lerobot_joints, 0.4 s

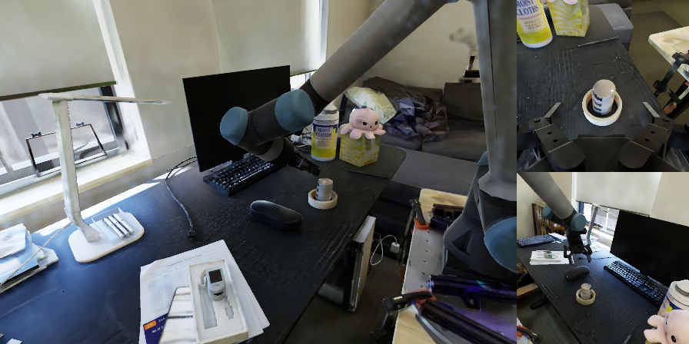R joints -178 -72 115 -108 -137 124, 434 -30 155, -27 -74 -62, -94 34 0, 85. Camera 157 626 489, 50 -75 -44, -84 -54 -5
{"j1.pos": -177.9, "j2.pos": -71.7, "j3.pos": 115.4, "j4.pos": -107.9, "j5.pos": -136.9, "j6.pos": 123.7, "grip.pos": 100}

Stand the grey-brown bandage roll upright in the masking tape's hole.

{"done": true}
